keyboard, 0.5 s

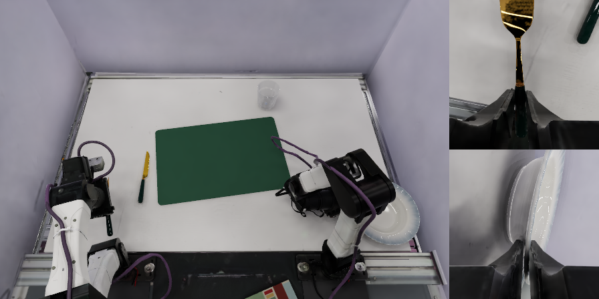R 405 915 335, 92 33 20, 34 -94 -5, 4. L -343 865 312, -9 93 35, 96 -1 27, 11. Camera 953, 0 86 51, 100 0 0

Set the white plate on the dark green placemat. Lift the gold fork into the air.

R> a13 r52 w14 k1 q5 l2 x4 L> d18 r6 w43 i9 q4 l9 x11
